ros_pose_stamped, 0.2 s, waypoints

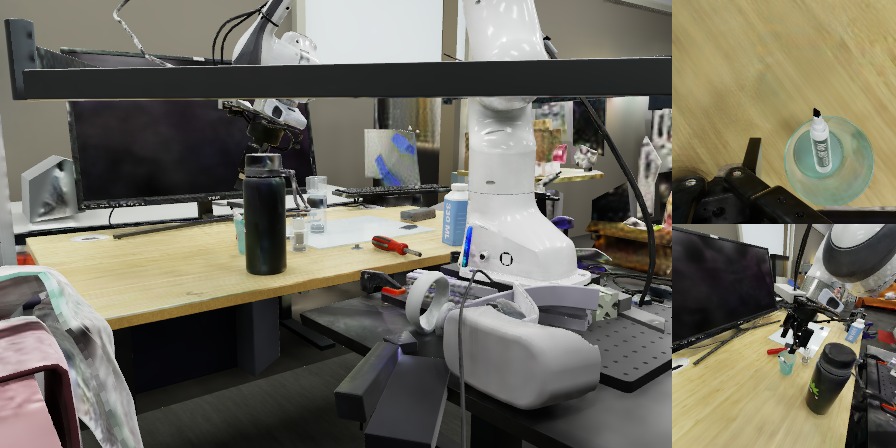R 503 242 153, 25 31 -92, 77 -63 0, 87. Camera -585 776 286, 80 -58 -18, -59 -81 0
pose: {position: {x: 0.5030, y: 0.2419, z: 0.1529}, orientation: {x: -0.884, y: -0.420, z: -0.185, w: 0.087}}
gripper: {position: 0.0869}

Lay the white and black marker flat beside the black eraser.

pose: {position: {x: 0.5038, y: 0.2404, z: 0.1539}, orientation: {x: -0.884, y: -0.420, z: -0.186, w: 0.088}}
